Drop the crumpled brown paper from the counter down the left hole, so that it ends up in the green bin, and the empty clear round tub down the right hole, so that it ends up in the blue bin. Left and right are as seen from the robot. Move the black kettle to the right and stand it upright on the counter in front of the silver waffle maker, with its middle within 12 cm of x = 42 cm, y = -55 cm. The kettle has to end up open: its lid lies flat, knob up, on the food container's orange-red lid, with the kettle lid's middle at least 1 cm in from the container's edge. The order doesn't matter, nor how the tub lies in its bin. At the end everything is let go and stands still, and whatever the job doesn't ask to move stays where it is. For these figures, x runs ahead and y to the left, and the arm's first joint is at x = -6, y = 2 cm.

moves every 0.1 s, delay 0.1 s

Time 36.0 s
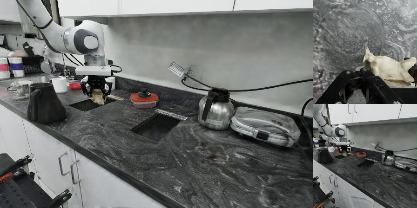C522 R432575431500600500401500484056e399447335

R473505541500500500490
R473506542
R473507542
R473508542
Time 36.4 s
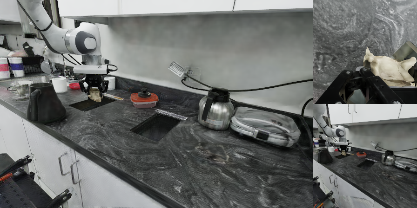C522 R425576443500600501401500485056e400450343

R474510542
R476511540499500500490
R481509531
R485511526
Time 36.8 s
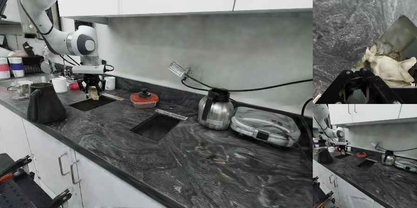C522 R418579454500600500401500485056e401455350

R487511521
R489510518
R489509516
R491506512
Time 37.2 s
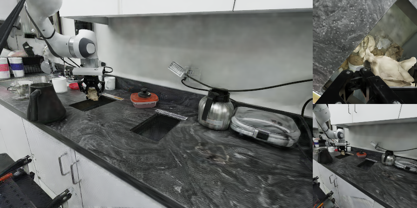C522 R415582459500600500401500485056e401458356

R492506508
R494506505
R495507503
R495508503
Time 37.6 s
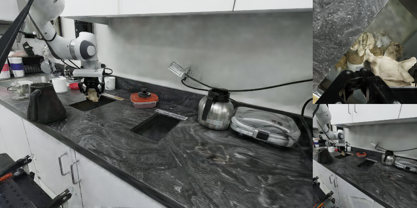C522 R415585461500600499401500485056e402460358

R495509503
R495506503
R495503504
R495501504
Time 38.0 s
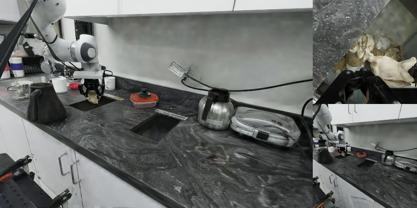C522 R415587460500600498401500486056e402461359

R495499504
R495499504
R495499504
R496499503
R497499503
